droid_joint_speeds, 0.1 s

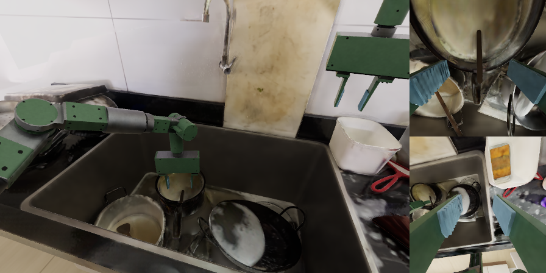R joints 55 76 -56 -63 147 88 48, 584 -361 566, 9 -5 -99, -44 -90 0, 46. L joints -13 96 37 -59 -125 67 -54, 669 90 176, -1 0 -100, 3 -100 0, 86. Torso joints 539. Base. Camera 136 -2 760, 83 0 -56, 0 -100 1

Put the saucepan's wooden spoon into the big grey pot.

[0.00, 0.00, 0.00, 0.00, 0.00, 0.00, 0.00, 0.49, 0.01, 0.02, 0.03, 0.04, -0.02, -0.02, 0.00, 0.00, 0.000, 0.000, 0.000, 0.00]
